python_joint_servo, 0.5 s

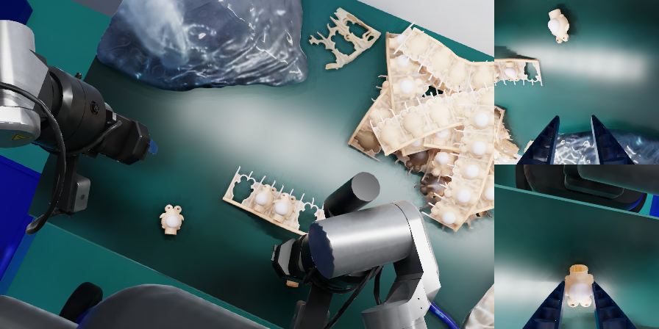R joints -16 -19 33 -95 -33 95 118, 207 -83 24, -23 14 -96, -17 97 18, 26. L joints -46 77 -77 -119 -112 -36 34, 276 192 125, 9 -37 -92, 1 93 -37, 32. Camera 169 -17 1073, 15 7 -99, 41 -91 0
right.servo_j([-0.278, -0.337, 0.583, -1.653, -0.570, 1.663, 2.065])
right.gripper.move(0.026)
left.servo_j([-0.804, 1.347, -1.342, -2.075, -1.947, -0.633, 0.597])
left.gripper.move(0.032)

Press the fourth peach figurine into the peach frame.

right.servo_j([-0.304, -0.422, 0.476, -1.817, -0.721, 1.717, 2.112])
right.gripper.move(0.000)
left.gripper.move(0.031)
